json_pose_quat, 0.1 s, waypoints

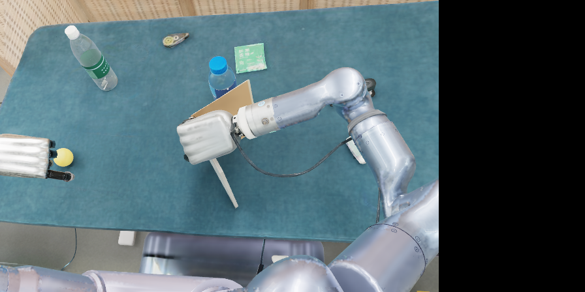R 329 -25 201, 23 12 -97, -52 85 -1, 5, tips -16 104 102, -36 117 130, -33 84 76, -47 88 63, -61 83 52. L 255 315 194, 0 10 -100, -3 -99 -10, 81, tips 4 83 129, 19 153 144, 24 80 83, 42 84 81, 55 82 65. Camera 3 -198 858, 43 19 -88, 10 -98 -16
{"right": {"position": [0.329, -0.025, 0.201], "rotation": [0.127, -0.270, 0.954, 0.029], "gripper": 0.005, "thumb": [-0.016, 0.104, 0.102], "index": [-0.036, 0.117, 0.130], "middle": [-0.033, 0.084, 0.076], "ring": [-0.047, 0.088, 0.063], "little": [-0.061, 0.083, 0.052]}, "left": {"position": [0.255, 0.315, 0.194], "rotation": [0.049, -0.999, 0.014, 0.000], "gripper": 0.081, "thumb": [0.004, 0.083, 0.129], "index": [0.019, 0.153, 0.144], "middle": [0.024, 0.080, 0.083], "ring": [0.042, 0.084, 0.081], "little": [0.055, 0.082, 0.065]}}

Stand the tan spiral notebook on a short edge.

{"right": {"position": [0.329, -0.026, 0.194], "rotation": [0.125, -0.270, 0.954, 0.029], "gripper": 0.000}, "left": {"rotation": [0.049, -0.999, 0.017, 0.001], "gripper": 0.080, "thumb": [0.005, 0.082, 0.130], "index": [0.018, 0.154, 0.144]}}
